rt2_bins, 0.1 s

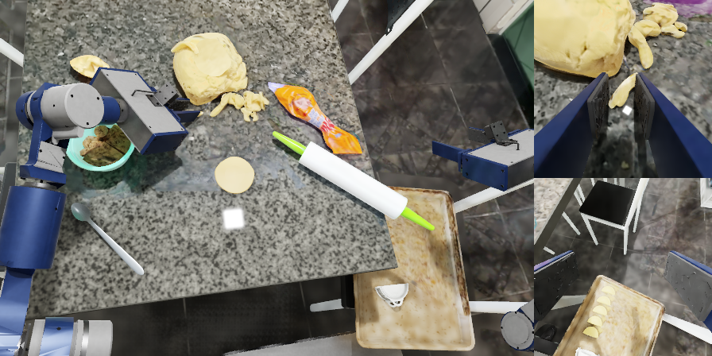R 561 -291 62, 63 16 -76, 25 -97 0, 84. L 694 230 20, 38 -60 -70, -85 -53 -1, 24. Camera 290 222 695, 34 -18 -92, -15 -98 13

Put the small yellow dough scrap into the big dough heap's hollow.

0 128 128 128 128 128 128 7 128 128 128 128 128 128 167
